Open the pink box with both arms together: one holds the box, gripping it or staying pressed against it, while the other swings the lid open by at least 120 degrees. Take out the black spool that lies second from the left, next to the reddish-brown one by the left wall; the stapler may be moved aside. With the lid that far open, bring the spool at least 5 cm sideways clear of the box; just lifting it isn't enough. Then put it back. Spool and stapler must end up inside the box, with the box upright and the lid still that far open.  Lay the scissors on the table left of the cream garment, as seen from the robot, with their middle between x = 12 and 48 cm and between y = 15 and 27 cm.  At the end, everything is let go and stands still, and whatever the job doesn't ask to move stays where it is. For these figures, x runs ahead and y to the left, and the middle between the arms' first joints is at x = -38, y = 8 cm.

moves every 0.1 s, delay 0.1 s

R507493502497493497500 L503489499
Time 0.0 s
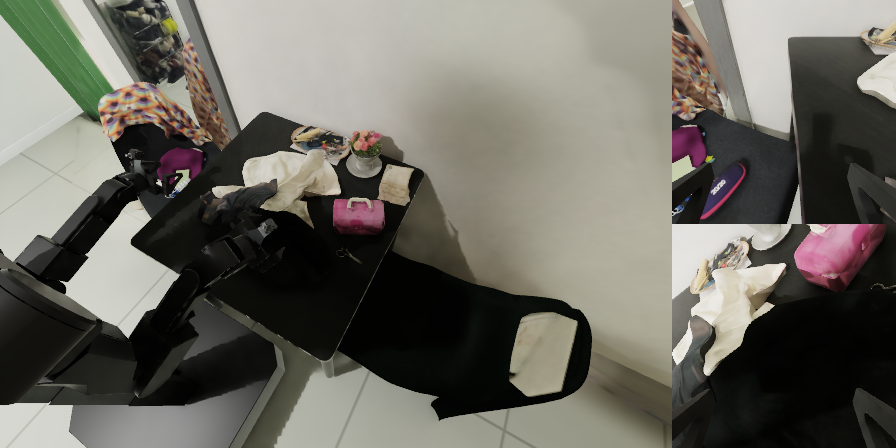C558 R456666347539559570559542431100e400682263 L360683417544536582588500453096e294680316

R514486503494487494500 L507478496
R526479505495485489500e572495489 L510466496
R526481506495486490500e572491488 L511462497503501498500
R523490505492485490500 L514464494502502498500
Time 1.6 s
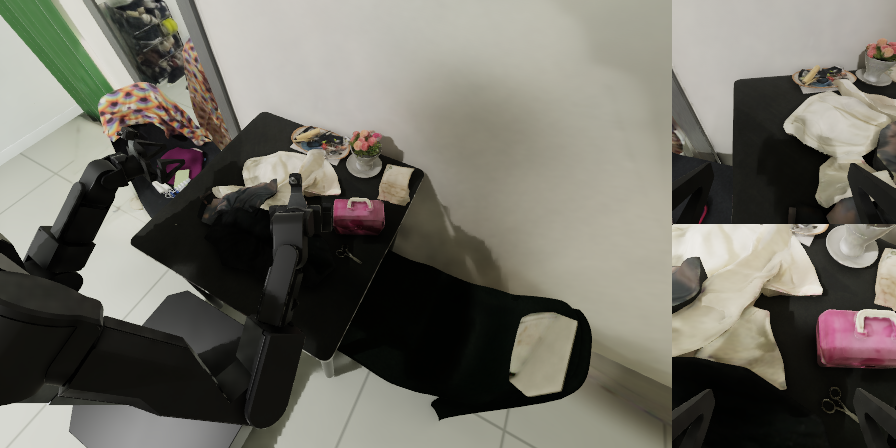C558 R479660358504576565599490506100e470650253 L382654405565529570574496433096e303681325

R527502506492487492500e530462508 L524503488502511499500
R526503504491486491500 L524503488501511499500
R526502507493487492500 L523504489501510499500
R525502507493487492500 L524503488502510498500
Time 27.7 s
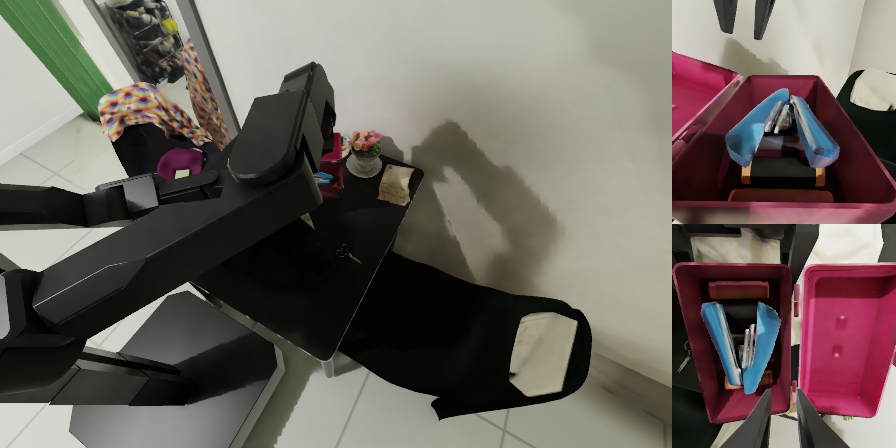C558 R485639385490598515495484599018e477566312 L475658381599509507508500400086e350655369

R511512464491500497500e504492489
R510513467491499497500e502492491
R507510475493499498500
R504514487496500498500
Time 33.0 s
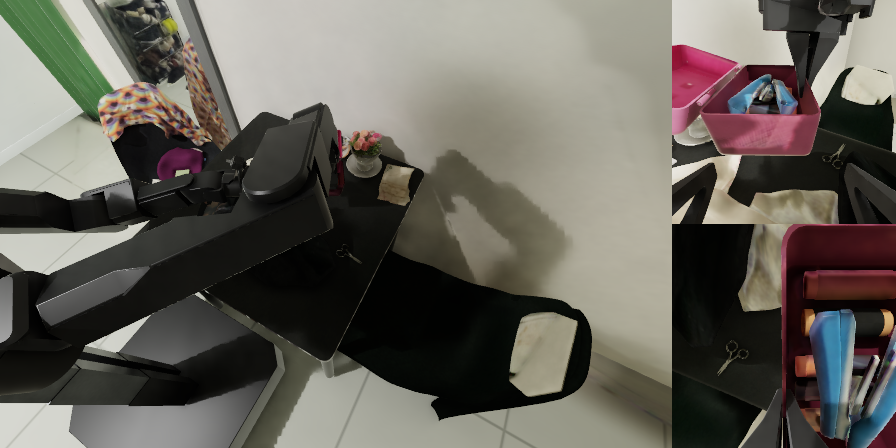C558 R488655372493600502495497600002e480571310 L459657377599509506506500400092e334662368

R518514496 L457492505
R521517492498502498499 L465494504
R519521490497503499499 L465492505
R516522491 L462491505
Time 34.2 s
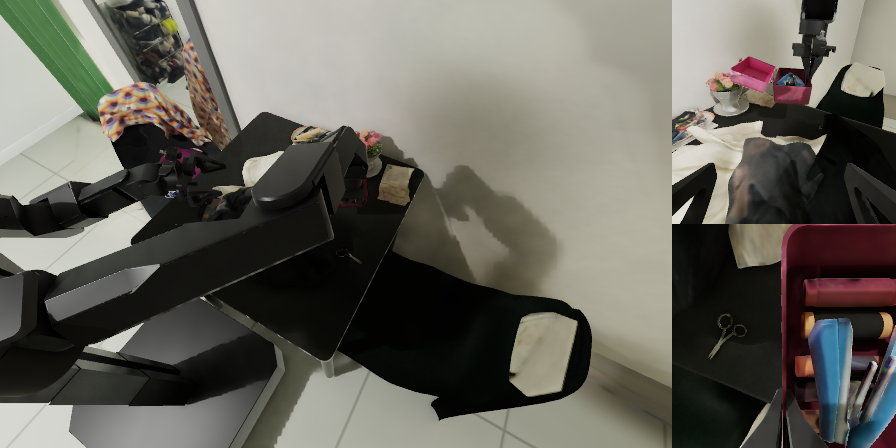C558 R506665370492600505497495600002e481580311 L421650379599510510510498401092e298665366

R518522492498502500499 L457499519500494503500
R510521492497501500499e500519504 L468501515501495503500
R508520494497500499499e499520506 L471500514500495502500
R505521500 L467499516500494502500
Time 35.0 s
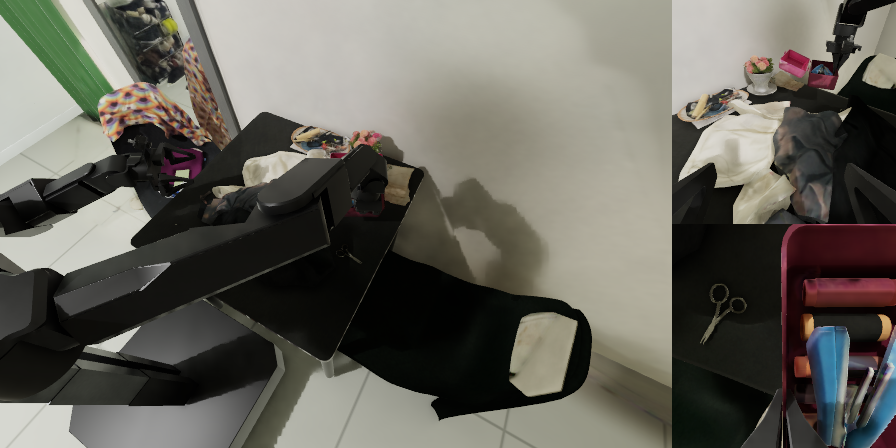C558 R517673367492600506501495600002e479588315 L399650388596516521522497402092e278659363

R505525497 L458503520500492505500
R502522495497500500499 L470500515501495503500
R500522495497501499499e496519505 L472498514501495502500e478491491
R498523497 L467499516500494503500e475489489
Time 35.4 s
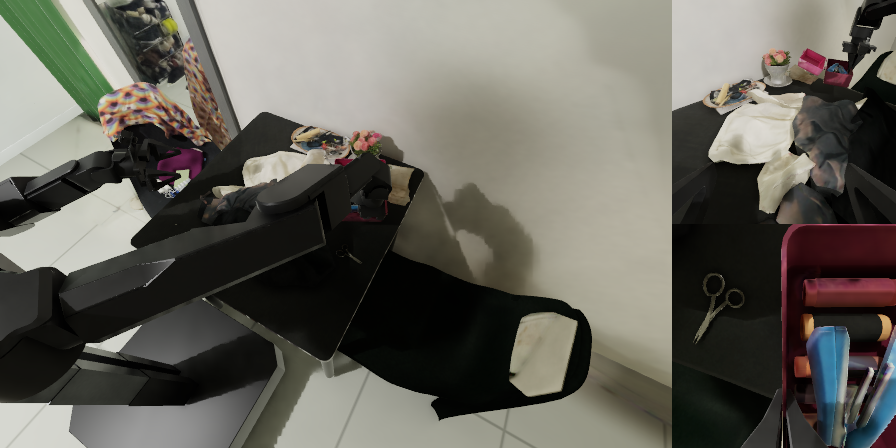C558 R520678366493600505501495600002e478593317 L389650393594520528529498404092e270656361

R494525502 L459501519499493504500
R492522501498499502499 L470500515501495504500
R492521501 L471498514501495503500
R494522499 L467498515500494503500
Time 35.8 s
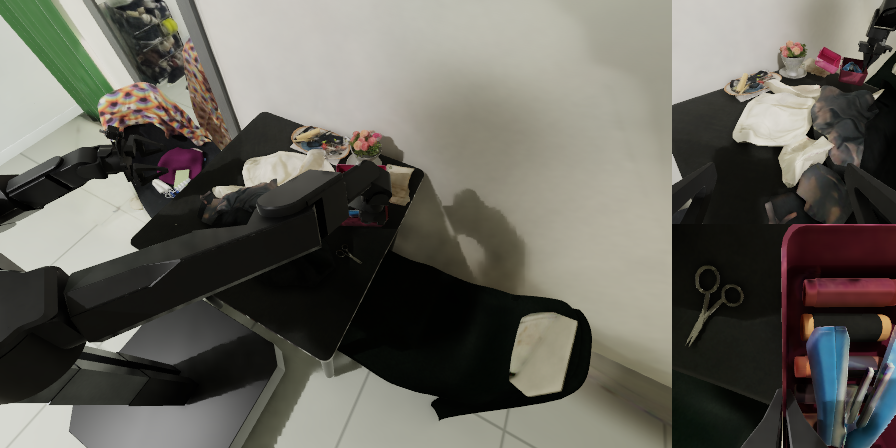C558 R520684366492600505501495600002e476598319 L377650398591523533535497406092e260651357

R495524499 L458501519500493505500
R493521498 L470499514501495503500
R492519498 L472498514501495503500
R493516499 L468498515500495503500
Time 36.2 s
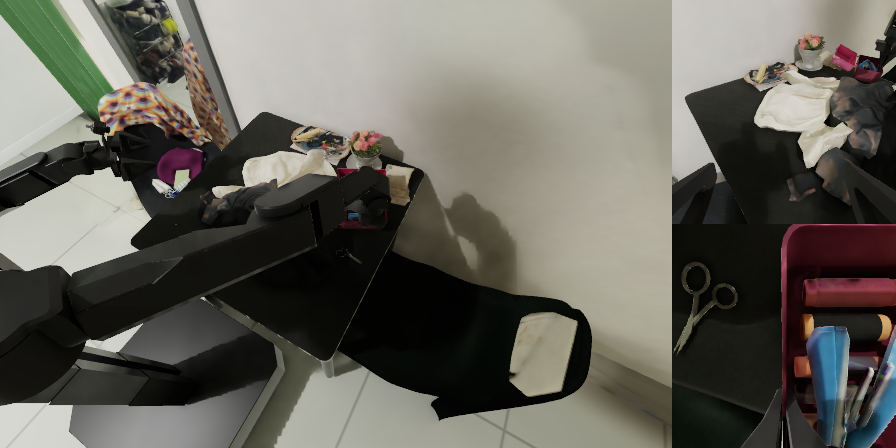C558 R521689365492600504502496600002e474602322 L366651403588527539541496409092e252644355

R494514501 L461499518501494505500
R492514501 L470499515501495504500
R492515499 L476499512501496503500e487488492
R493514498 L477499512500496503500e489489492
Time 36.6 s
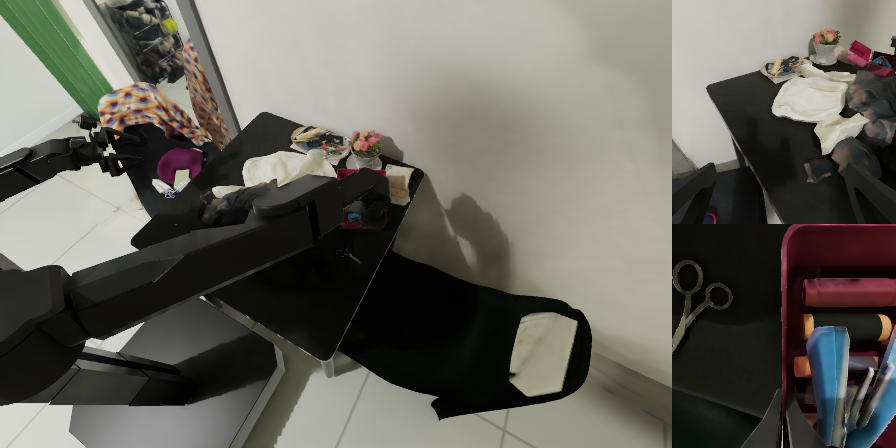C558 R521690366492600505502495600002e473604323 L356650407585530544546498411092e245638352

R493513498 L477500512500495503500
R493512499 L480500512501496503500
R492513499 L483501510500497502500
R492513498 L484500510500497502500
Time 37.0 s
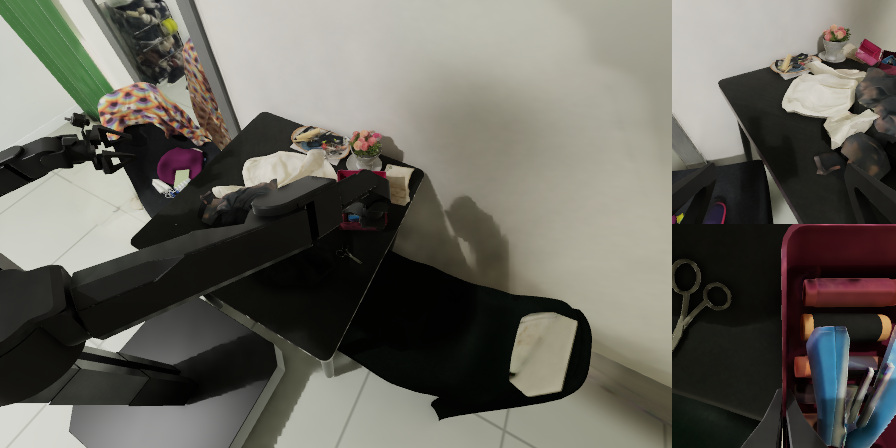C558 R521691366492600506502495600002e472605323 L350650409583532547550498413092e243636350

R492512498497499500499 L486500509501497503500
R492511498 L487500508501498503500
R492512499 L487499508501498502500
R492512499 L486500509500497502500
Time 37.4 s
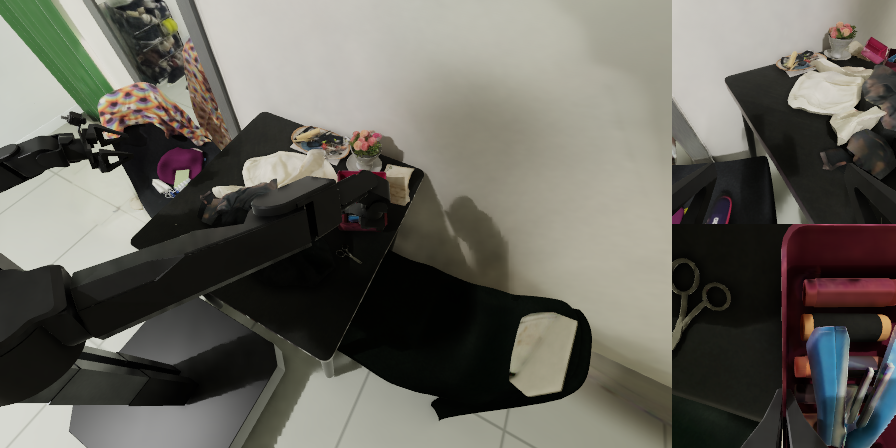C558 R521691366493600505503495600002e472605324 L348651410581533548551499414092e241634349

R492512499 L489500508
R493511498498498500499 L492499506
R493510498 L494499506
R492510498498498502499 L495499505
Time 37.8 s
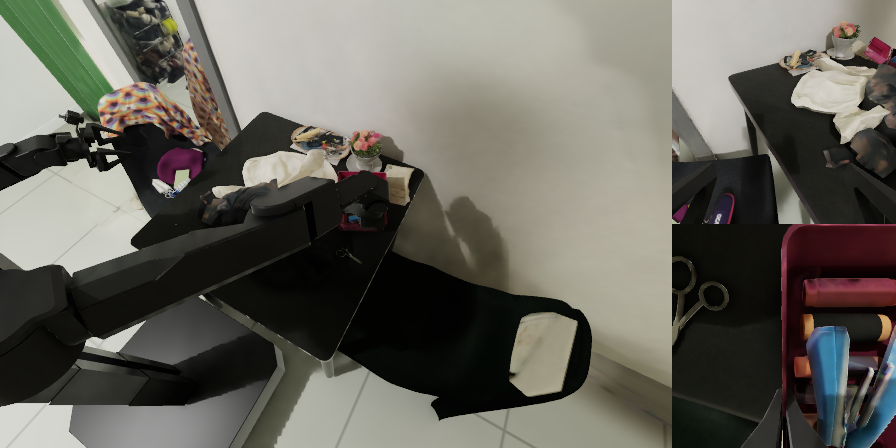C558 R521692366494600505503495600002e471606324 L346651411581533549552499415092e240633349

R491510497498499502499 L495499505
R497508497 L495499505
R496504500 L495499504
R497502500 L497500502
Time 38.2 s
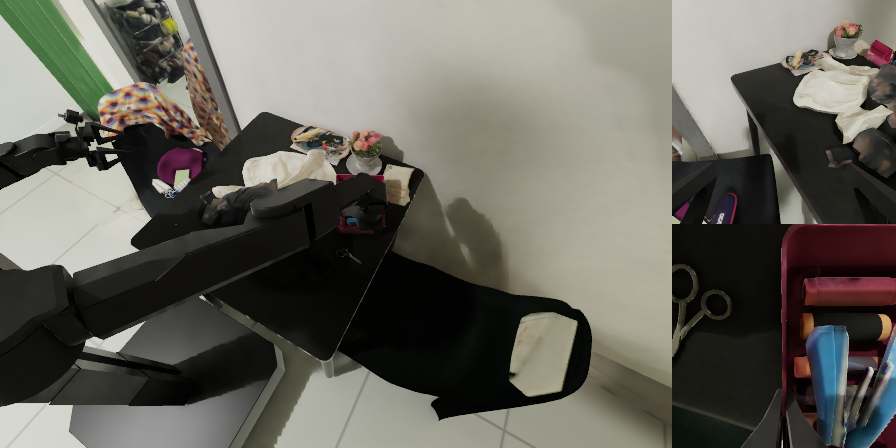C558 R520694365492600504502497600002e471607324 L345650412580533549553500415092e240632349

hold
hold
hold
hold
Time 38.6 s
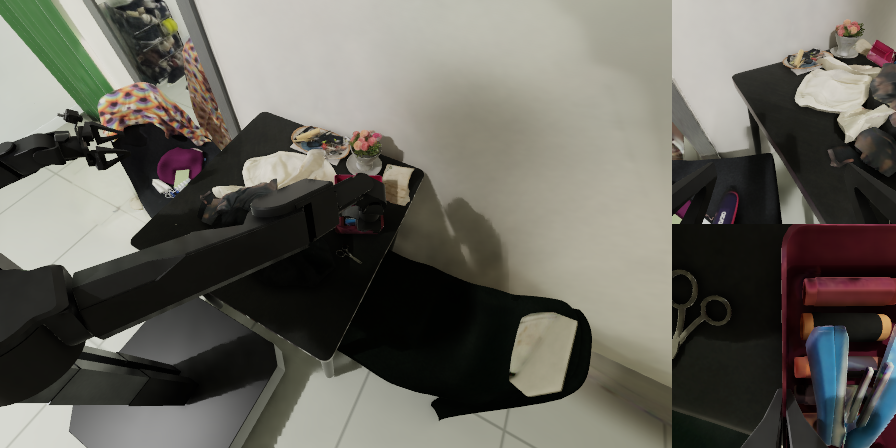C558 R519695365493600503502497600002e471607325 L345650412580534550553500415092e240632349

hold
R501503500e494506505
R501506500e490511508
R502504499
R501503500
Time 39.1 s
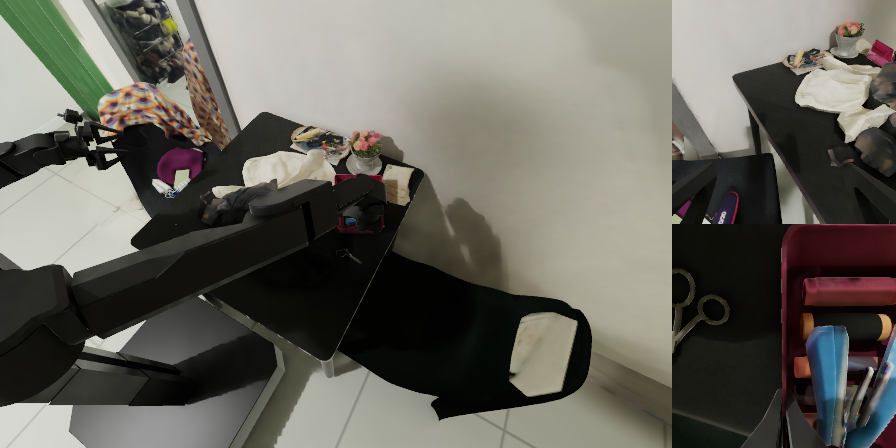C558 R519696365492600503501497600002e470608326 L345650412580534550553500415092e240632349

hold
hold
R499501501
R498501501
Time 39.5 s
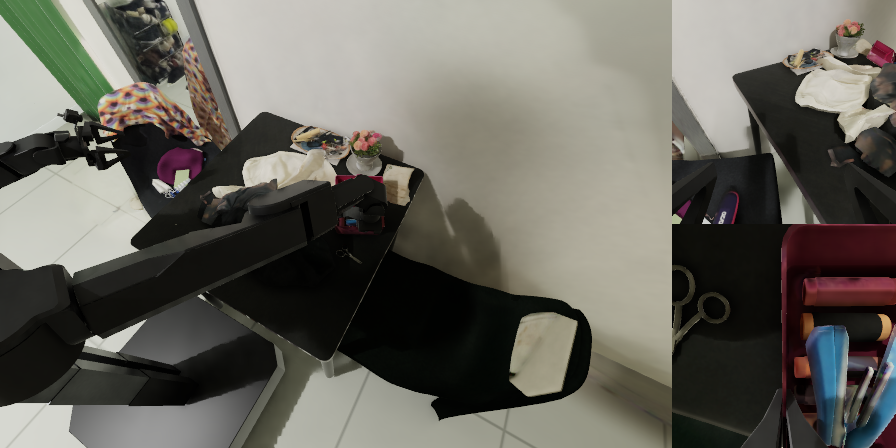C558 R520696365493600503502497600002e469609326 L345650412580534550553500415092e240632349

R497501502
hold
hold
R498500501500499501515
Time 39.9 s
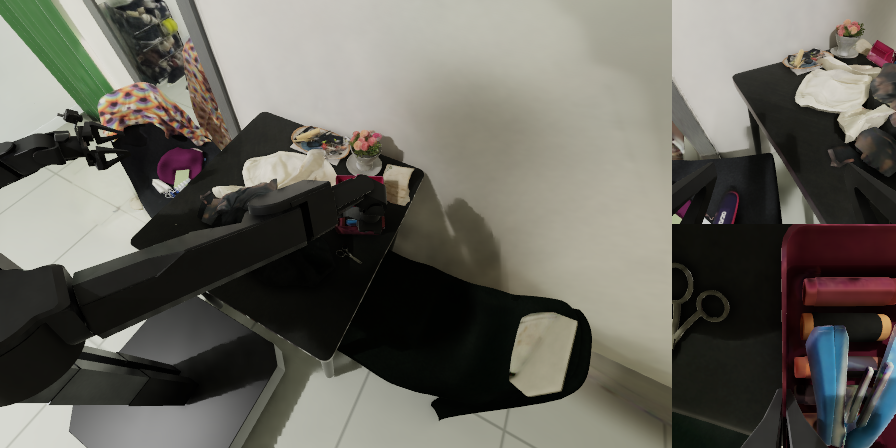C558 R520696365493600503502497600002e469609326 L345650412580534550553500415092e240632349

R499500501500499501515
R500500501500500499512
R502502499
R499501499e499502500
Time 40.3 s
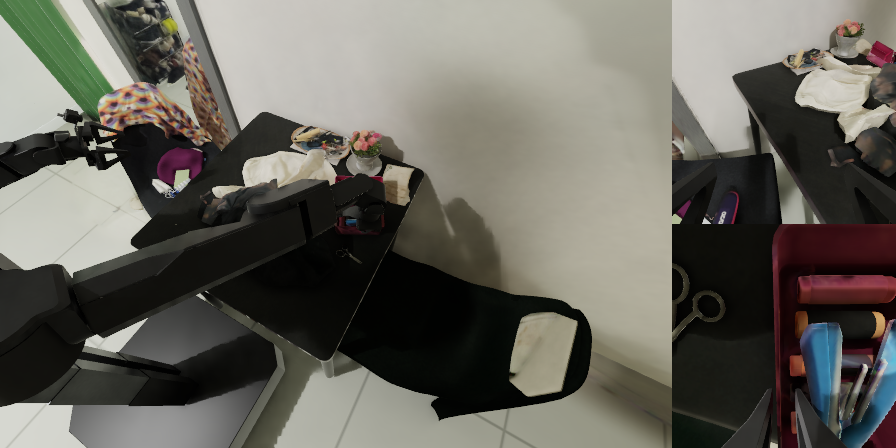C558 R519696366492600503501497600016e468609327 L345650412580534550553500415092e240632349

R503500497
R502501497
R501500498
R501500498
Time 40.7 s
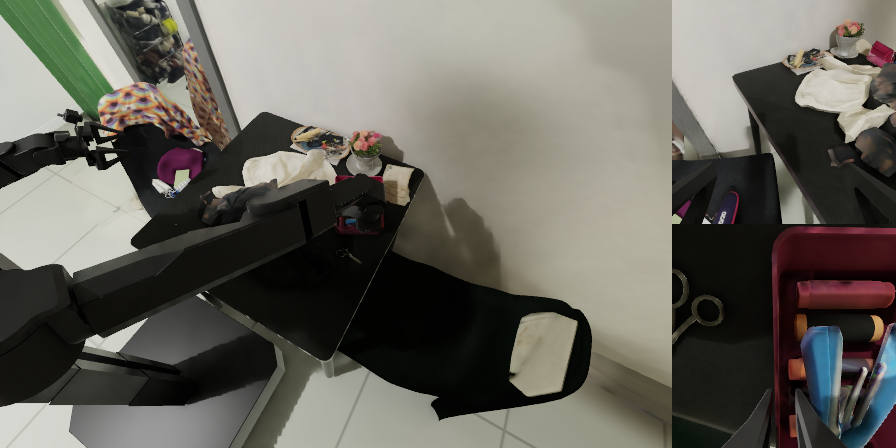C558 R519696366493600504501496600016e469608326 L345650412580534550553500415092e240632349

R501486498
R501473498
R501459506502500498500
R500456515504502495500
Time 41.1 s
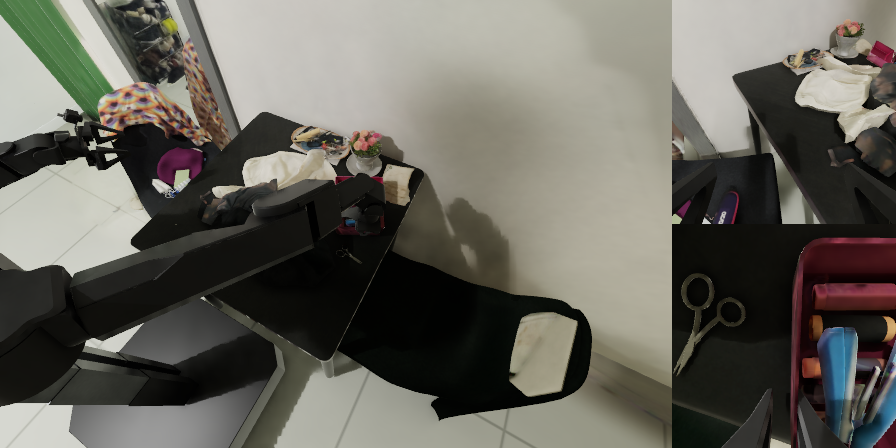C558 R521689363496600501504499600016e474602321 L345650412580534550553500415092e240632349

R492468520506503492500
R491478521507504489500e515485478
R489482521507505489500
R491482522507506488500
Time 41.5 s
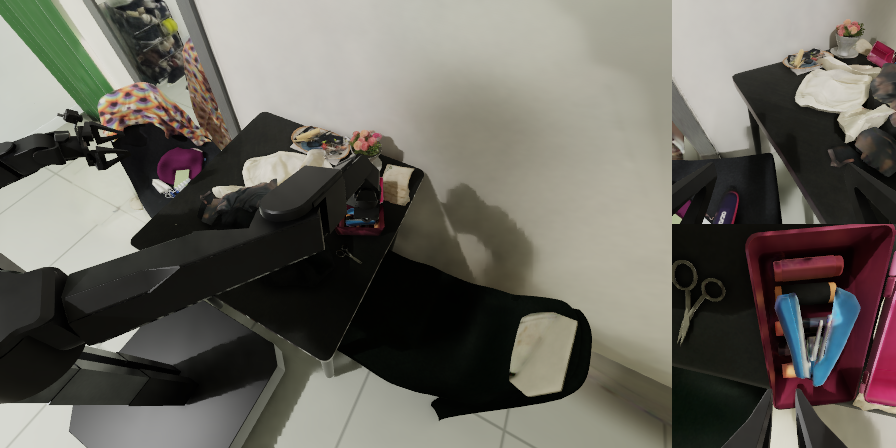C558 R521680369515599507512491599016e480594315 L345650412580534550553500415092e240632349

R490490515505502495500
R493496507503499501500
hold
R503499497
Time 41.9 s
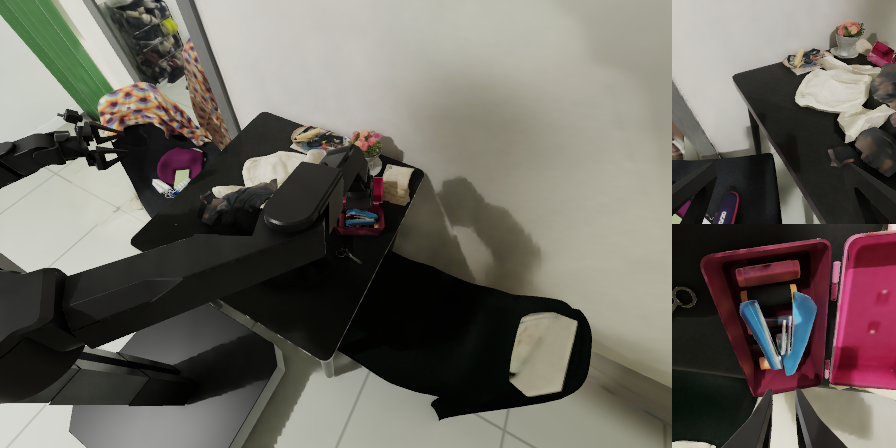C558 R518677374519598511513486598016e481593312 L345650412580534550553500415092e240632349

R502500498
R502500499
R502500499
R501500499
R506509502500499499540
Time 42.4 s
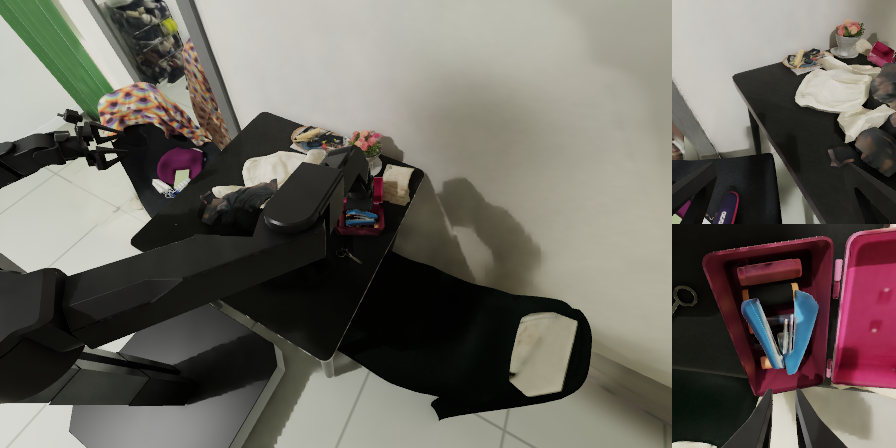C558 R518677373519598511513486598016e481594313 L345650412580534550553500415092e240632349

R512519505500497499540
R516527503497497498527
R510530505497497499508
R505517505
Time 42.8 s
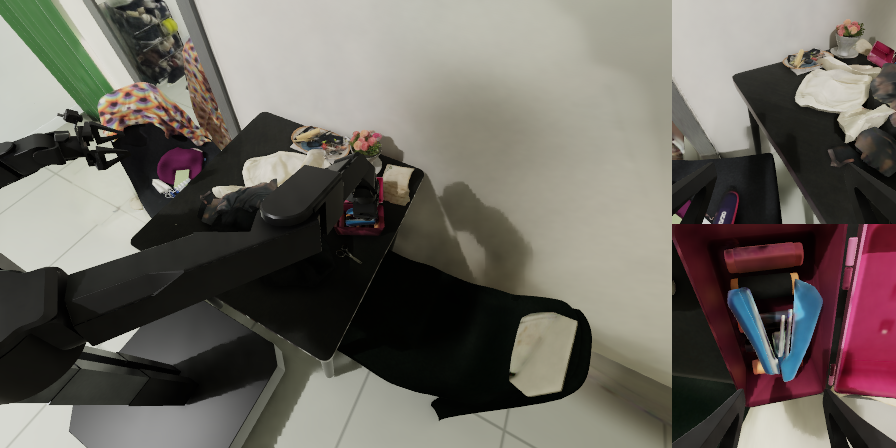C558 R523685376517598514508485598057e478597317 L345650412580534550553500415092e240632349

R504514497
R502513496
R500515495
R498515496
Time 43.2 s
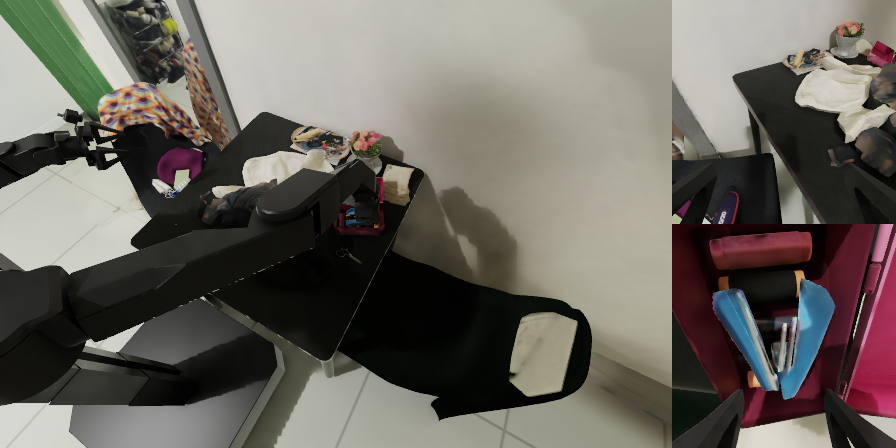C558 R524690374518598513509486599057e475601320 L345650412580534550553500415092e240632349

R498511500
R497510501
R495511501
R492511503
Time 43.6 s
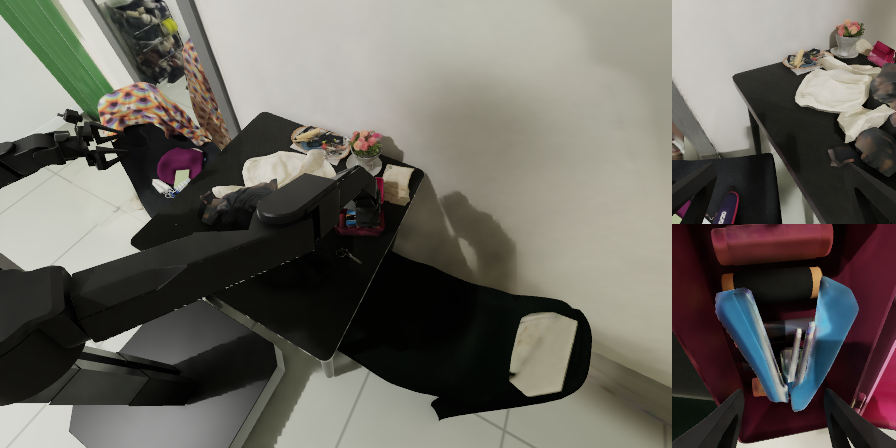C558 R525692373519597513509485599057e475603320 L345650412580534550553500415092e240632349

R490510506
R489509508
R489508509
R491505507
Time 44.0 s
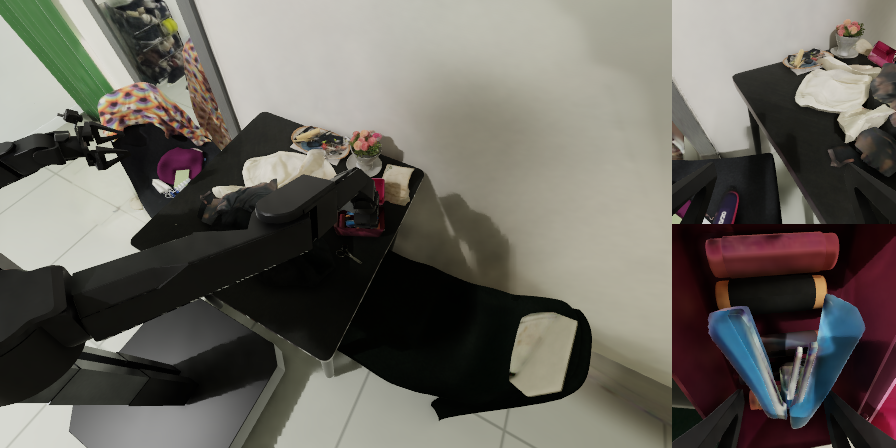C558 R523695374519597512509486599057e474605321 L345650412580534550553500415092e240632349

R493503506
R494502506
R494502505
R494502505
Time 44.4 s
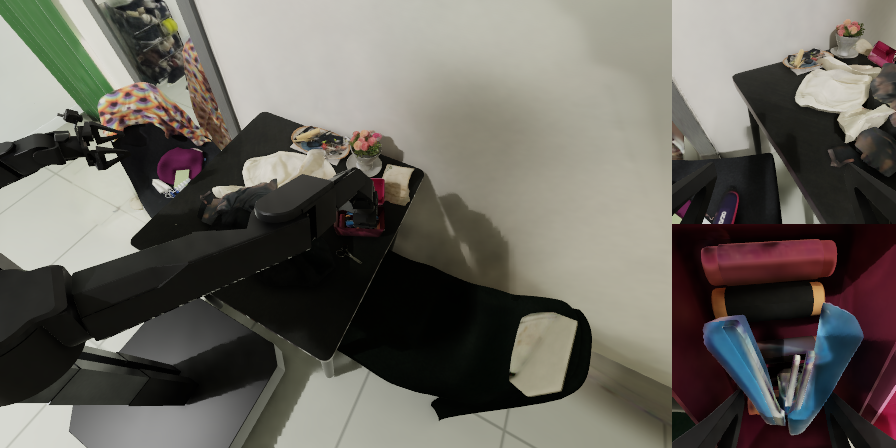C558 R523695374519597512509486599057e473605322 L345650412580534550553500415092e240632349

R493502506
R494502505
R495502504
hold
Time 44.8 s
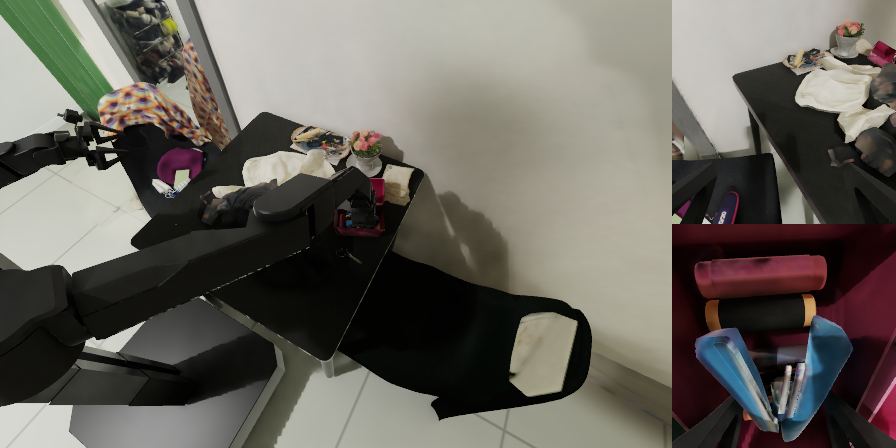C558 R522695376518598512508486599057e473606323 L345650412580534550553500415092e240632349

hold
hold
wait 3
R500500500500500500473
R500500500500500500473
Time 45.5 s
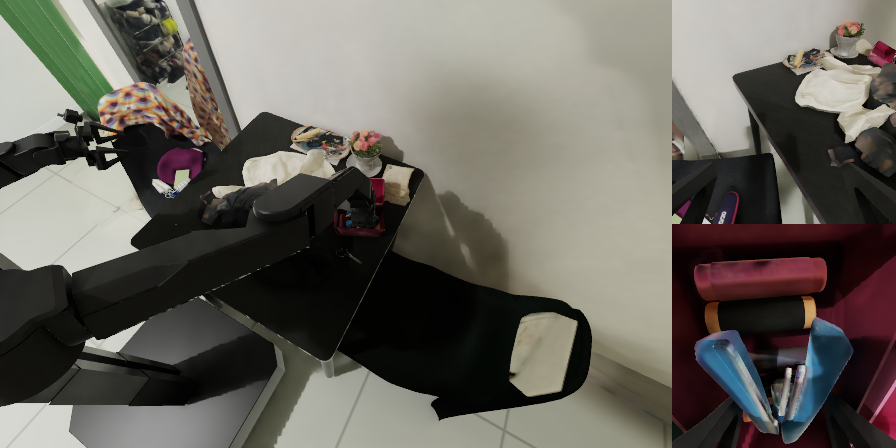C558 R522695375519598512508486599046e473606323 L345650412580534550553500415092e240632349

R500500500500500500484
R500500500500500500491
R500500500500500500491
R500500500500500500491
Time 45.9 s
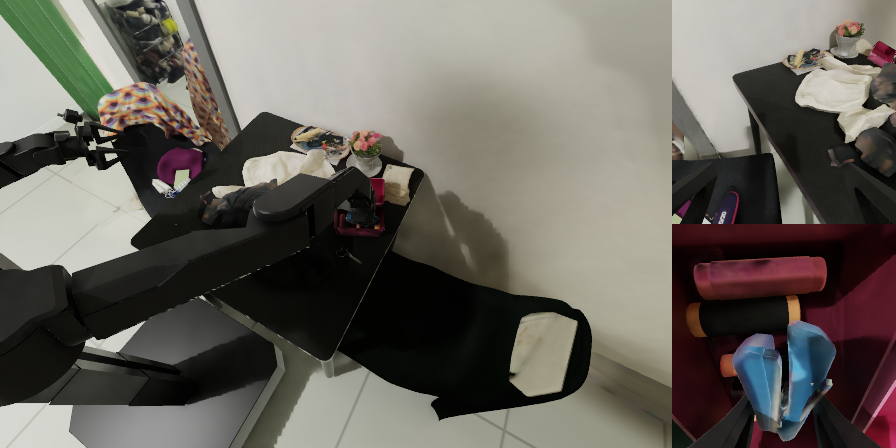C558 R522695376519597512508486599040e472606323 L345650412580534550553500415092e240632349

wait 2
R504494502
R507489504
R510478505
R510469504
R509449502
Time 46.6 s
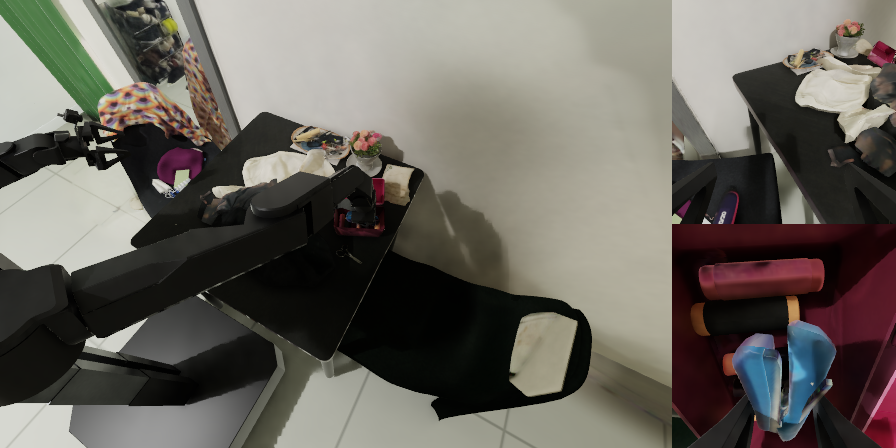C558 R522693375516598510510488599040e473603322 L345650412580534550553500415092e240632349

R507434499502501498490
R502445487503508500490
R493463482503514502490
R485483481503515504490
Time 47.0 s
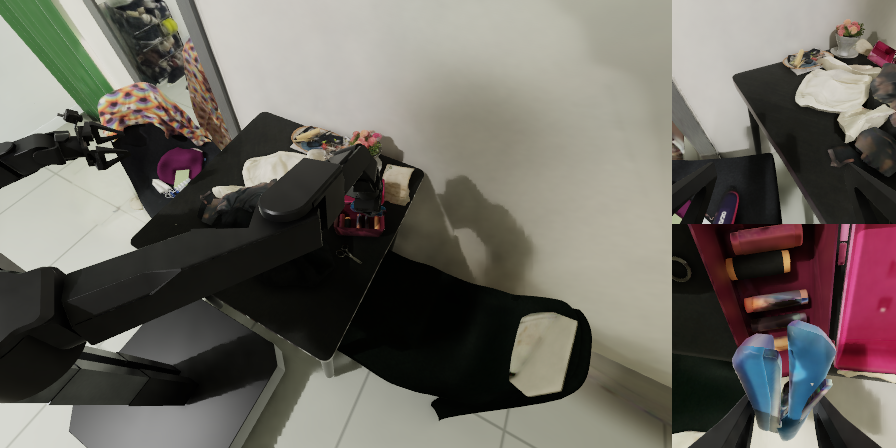C558 R523675370520598507523489597040e481594312 L345650412580534550553500415092e240632349

R488491481503516503490
R489498477502517504490
R491500473502517504490
R493497474503518503490
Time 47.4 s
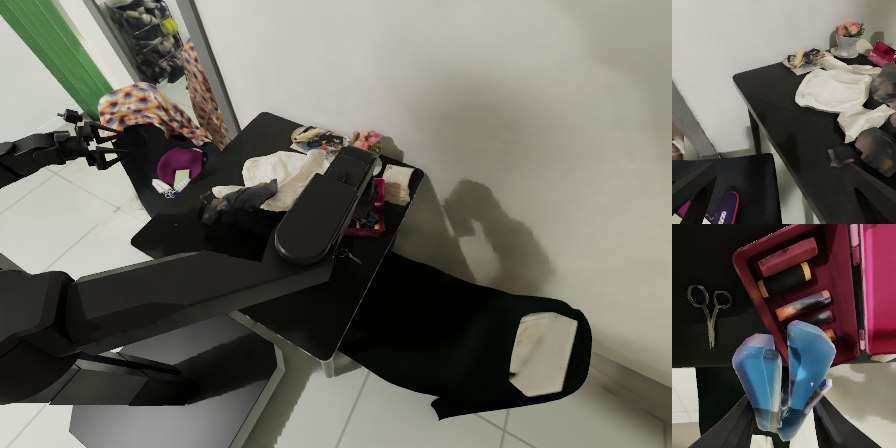C558 R517674362518598503546489588040e487598299 L345650412580534550553500415092e240632349

R494495474502518502490
R495497474502518502490e509506464
R495497472501517501490e508499465
R496496467498516500490
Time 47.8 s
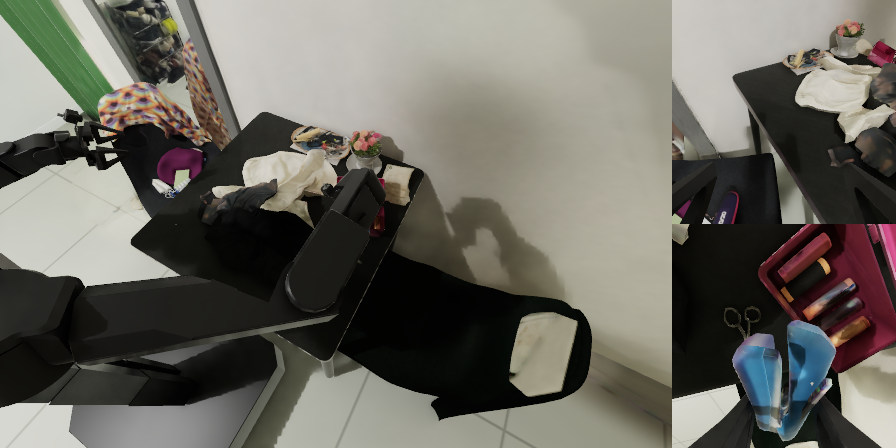C558 R513673354514599501569489572040e490605285 L345650412580534550553500415092e240632349

R492500468499516502490
R490500471499516501490
R490498471500516501490
R489497471500516502490
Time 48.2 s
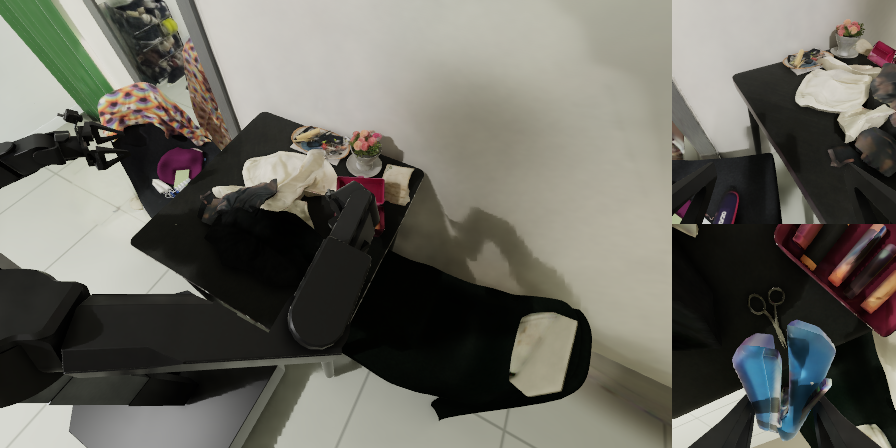C558 R509674343511599497586492551040e492604273 L345650412580534550553500415092e240632349

R489497471500516502490e502486469
R490495473500516501490e502484471
R490494470499515500490
R490491475501516501490
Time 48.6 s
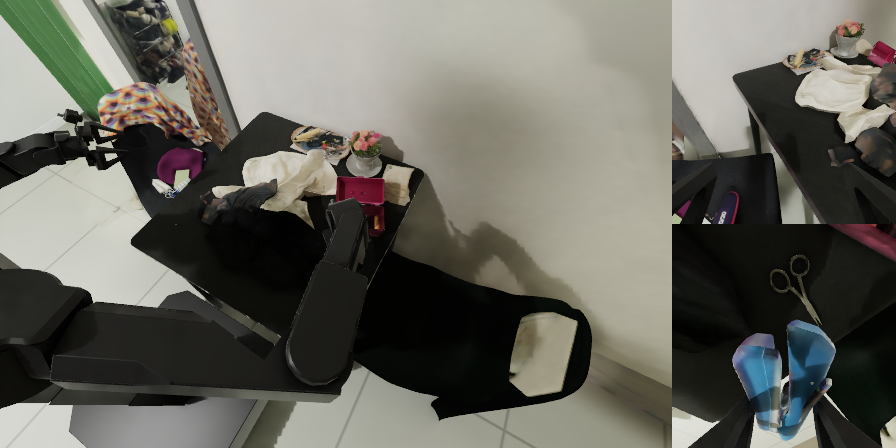C558 R506674333507600494596495527040e492602263 L345650412580534550553500415092e240632349

R487496472500516502490
R488498472500517502490
R488495472501516502490e498484475
R489497474500516502490e498484477
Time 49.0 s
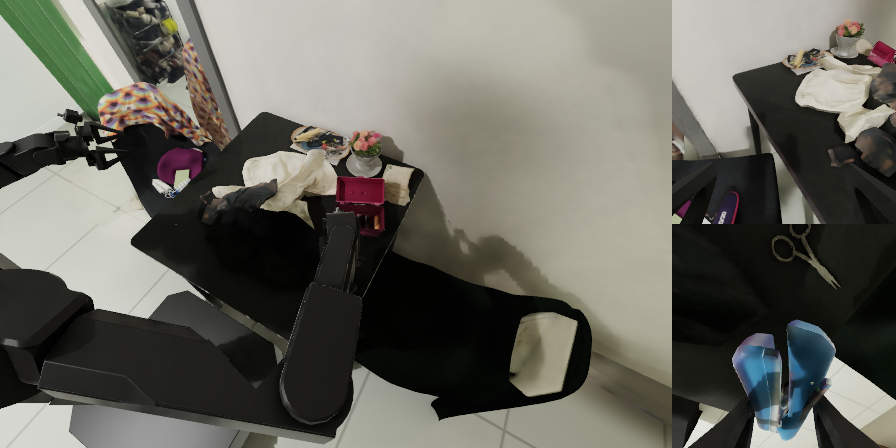C558 R501674324501600494600499500040e492599254 L345650412580534550553500415092e240632349

R491499473499516501490
R492501482501517501490
R491508480500517502490
R493515483499517503490
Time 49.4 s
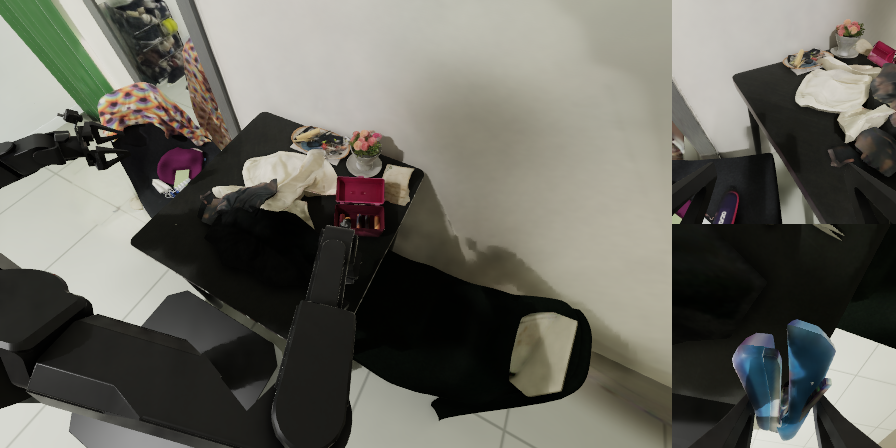C558 R498677317498600493597501474040e491597249 L345650412580534550553500415092e240632349

R495519486499517503490
R498525491499517502490
R499528495499517502490
R498520499499510502490
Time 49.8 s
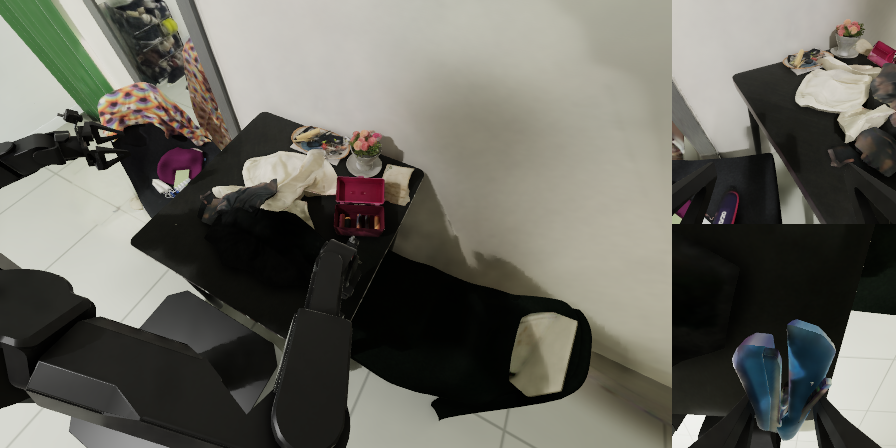C558 R497686313493600495587504451040e491599248 L345650412580534550553500415092e240632349

R498517500499508501490
R501516500500510501490
R499518498500509502490
R500514499500507501490
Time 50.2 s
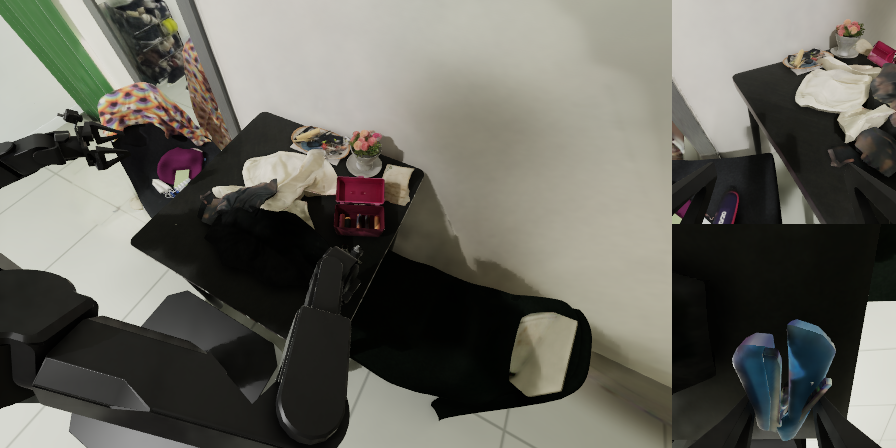C558 R496693313490599495581505441040e491602251 L345650412580534550553500415092e240632349

R501509500500504500490
R502507502
R501506502
R501507501
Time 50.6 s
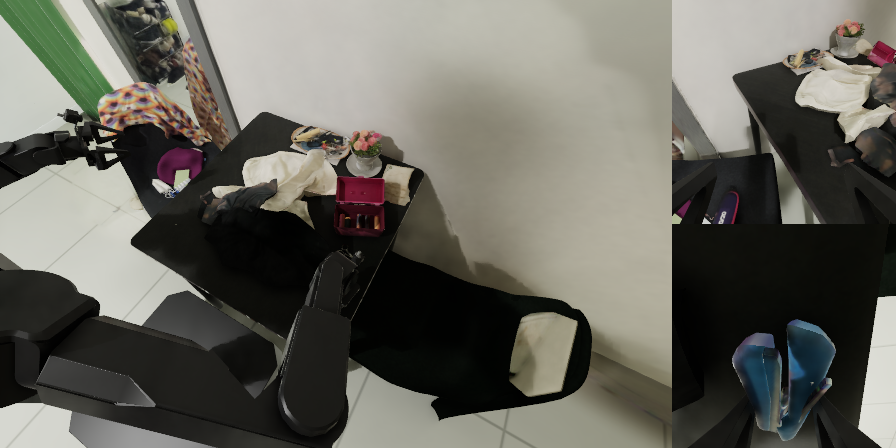C558 R497697313490599495579505438040e491605252 L345650412580534550553500415092e240632349

R500507501
R500507500
R500504500
hold
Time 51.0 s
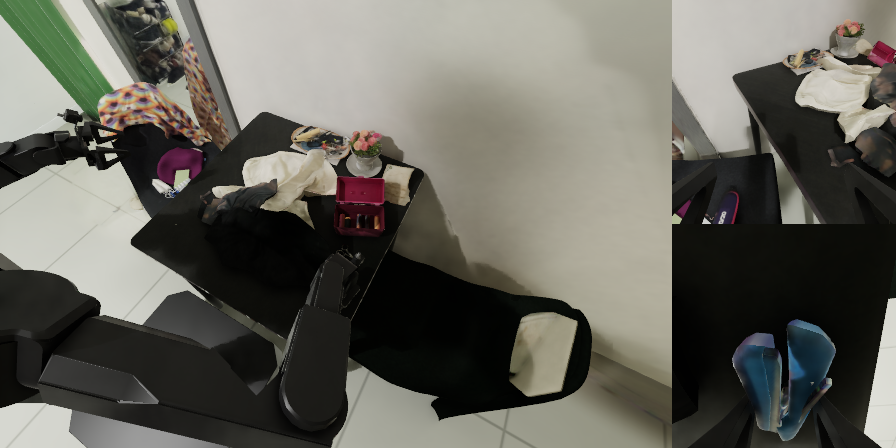C558 R497699313490599496579505438040e491606253 L345650412580534550553500415092e240632349

hold
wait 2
R500501500500500500517
R500501500500500500517
R499500500500500501513
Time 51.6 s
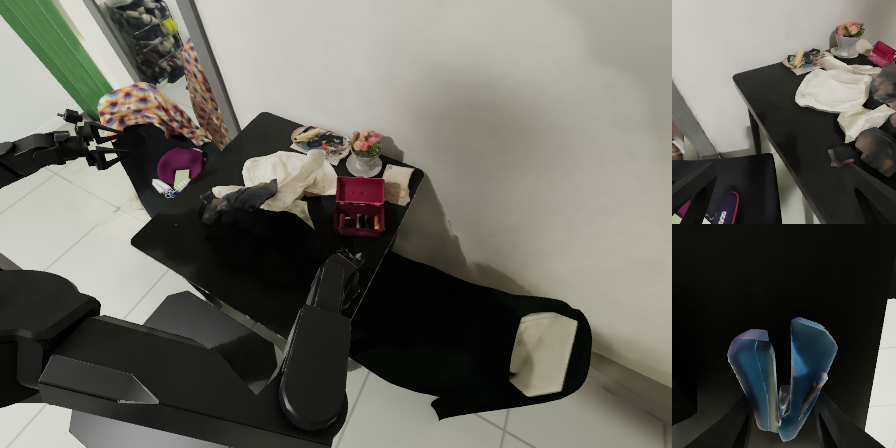C558 R497699313490599496578505438055e491606253 L345650412580534550553500415092e240632349

hold
hold
hold
hold
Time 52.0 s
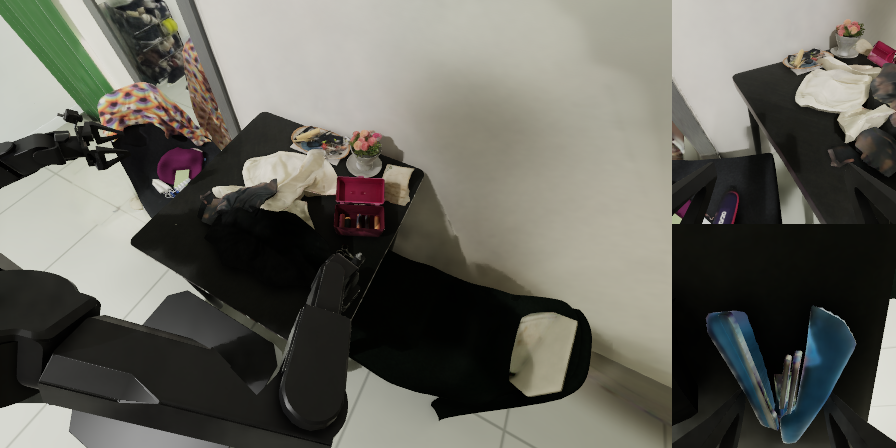C558 R497699313490599496578506438056e491606253 L345650412580534550553500415092e240632349

hold
R504488502
R508476504
R508459504502495498500
R508443505505491495500
R507439513507486494500
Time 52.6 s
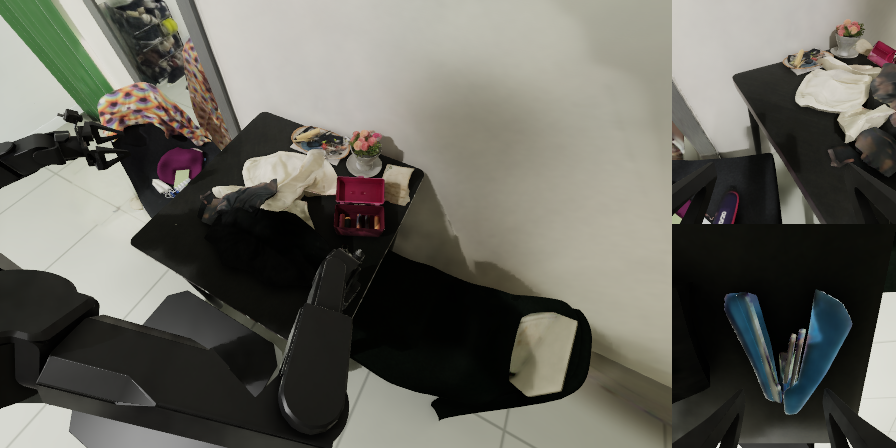C558 R497689313489599493582505442056e491602251 L345650412580534550553500415092e240632349

R504443524508483495500
R506463537507486495500
R509481541506490496500
R507494544504491497500
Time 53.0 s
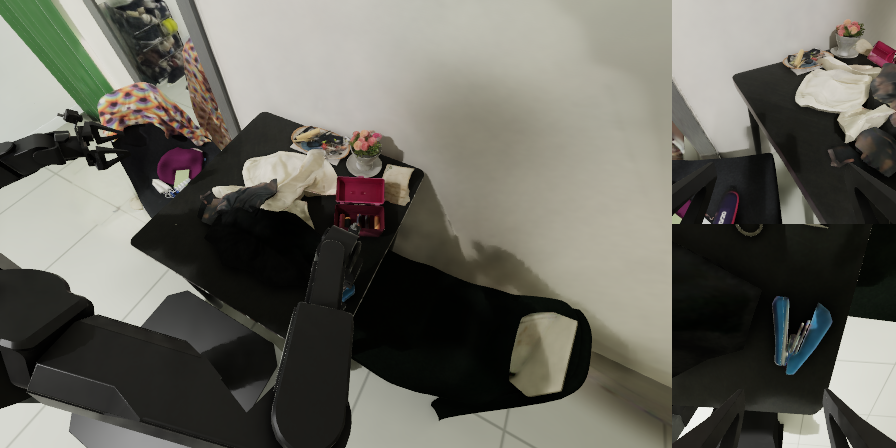C558 R497676322493600498592506461056e491598251 L345650412580534550553500415092e240632349

R509494531503495497500
R512492529504496497500
R514493532503494497500
R513493543504493496500
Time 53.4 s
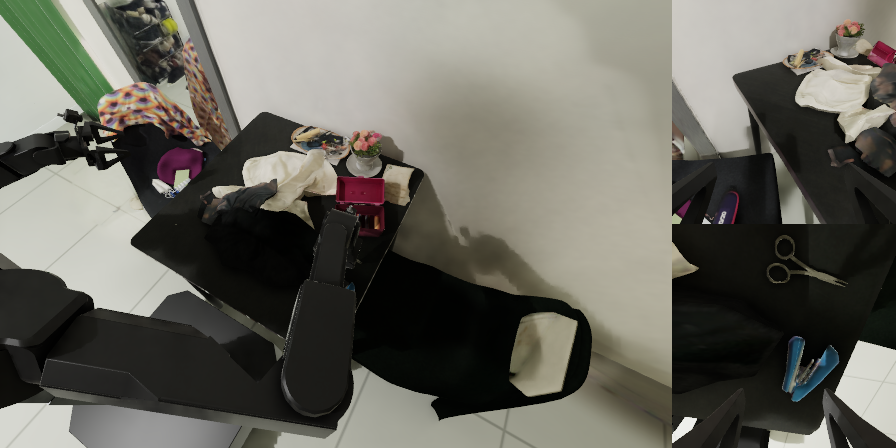C558 R500676334495600500595505470056e492601260 L345650412580534550553500415092e240632349

R508493534504495497500
R511494529503496497500
R515494532502494497500e500495529
R514493542503493497500e499495538
